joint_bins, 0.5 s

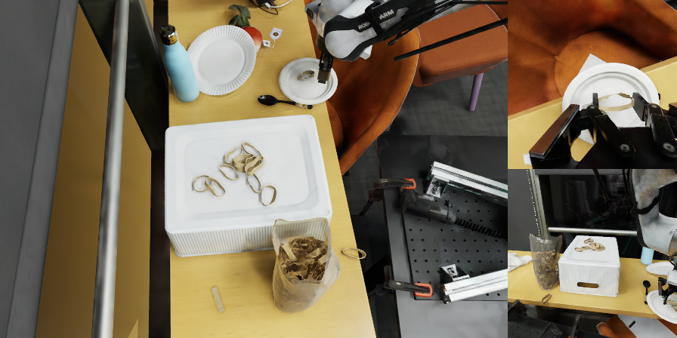R joints -42 42 0 -100 0 142 -30, 496 -440 59, -1 0 -100, 18 98 0, 52. Camera 640 332 985, 4 -44 -90, -100 -6 -1

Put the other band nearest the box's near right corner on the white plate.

128 136 128 131 128 132 127 47
